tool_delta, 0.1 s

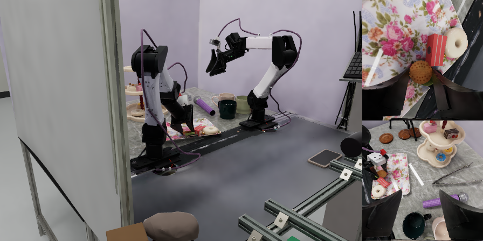R 142 334 1561, -93 35 -14, -15 0 99, 87. L 29 549 1297, 49 76 43, 86 -35 -37, 49. Camera 583, 0 36 93, 100 0 0

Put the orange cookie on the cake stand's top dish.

R500500500500500500501 L504507485500497499494
